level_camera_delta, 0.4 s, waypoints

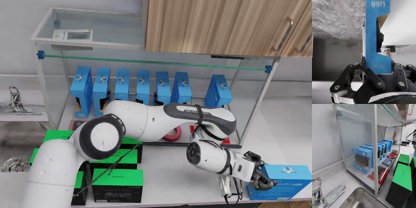R 493 765 432, 92 39 2, -2 0 100, 56. Camera 923, 7 71 70, 100 -10 0

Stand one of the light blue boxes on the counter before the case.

R500502500500500500518
